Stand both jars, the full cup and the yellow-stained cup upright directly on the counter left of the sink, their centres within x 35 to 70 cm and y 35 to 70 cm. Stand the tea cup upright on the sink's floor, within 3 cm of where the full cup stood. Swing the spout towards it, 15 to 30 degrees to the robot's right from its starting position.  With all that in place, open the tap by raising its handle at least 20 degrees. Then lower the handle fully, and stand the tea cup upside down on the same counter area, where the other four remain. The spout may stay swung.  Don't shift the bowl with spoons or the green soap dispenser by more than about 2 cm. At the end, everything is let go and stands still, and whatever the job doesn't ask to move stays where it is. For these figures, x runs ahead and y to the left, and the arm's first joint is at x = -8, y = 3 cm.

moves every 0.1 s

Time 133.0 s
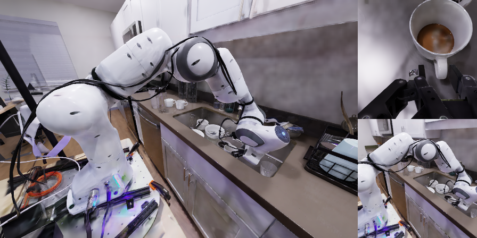C527 R592639385490585552599502516038e511503350

R505511506
R506511506
R506511506
R506512506
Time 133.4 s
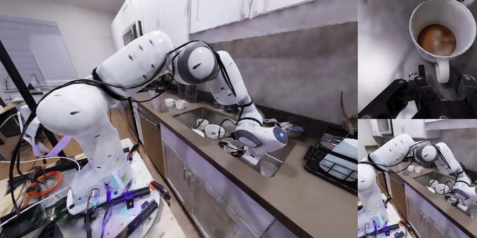C527 R592641386490585552599502516038e512505351

R506510505
R506508504
R506506503
R506504502
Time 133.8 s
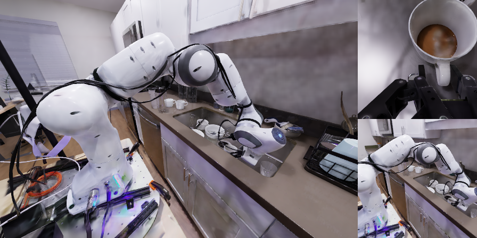C527 R592643387490585552599501517038e512506351

R505503501
R503503500500500500462
R502502499500500501462
R500501498500500501464
